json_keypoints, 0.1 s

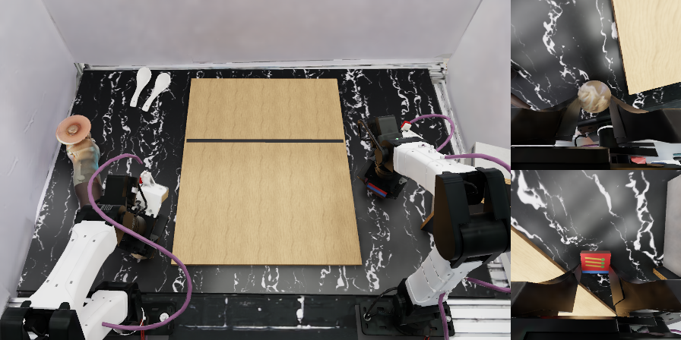R 325 -292 26, 32 -28 -91, -61 -79 3, 53. L 158 292 33, 30 -10 -95, -34 -94 0, 54. Camera -185 28 953, 51 0 -86, 0 -100 0
{"right": {"points": [286.7, -258.2, 134.5, 347.3, -262.8, 24.8, 303.2, -320.5, 27.0]}, "left": {"points": [122.1, 304.3, 146.5, 145.3, 257.0, 32.5, 170.4, 327.1, 32.8]}}

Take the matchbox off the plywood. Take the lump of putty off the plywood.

{"right": {"points": [290.2, -257.3, 128.0, 351.0, -260.7, 19.1, 309.4, -315.0, 19.1]}, "left": {"points": [124.8, 303.7, 141.2, 151.2, 258.2, 28.0, 174.7, 322.2, 28.4]}}
